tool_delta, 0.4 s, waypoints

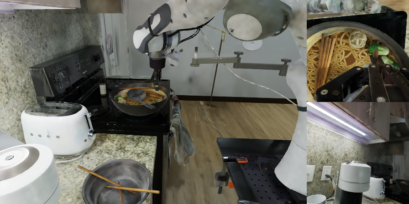R 20 327 899, 1 99 14, -18 14 -97, 7. Camera 491, 0 41 91, 100 0 0

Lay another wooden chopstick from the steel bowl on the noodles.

R498407536507503531493
